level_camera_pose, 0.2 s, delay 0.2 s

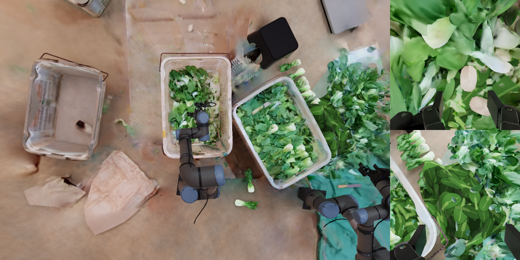R 1126 1574 -337, 5 87 49, 99 1 -12, 88. L 110 2042 -46, -11 99 5, 98 12 -13, 53. Camera 2193, 5 100 -8, 100 -5 0
R781894166505587549599501488088 L527999238489599505598512487053

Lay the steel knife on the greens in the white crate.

L527979239489599505598512487052
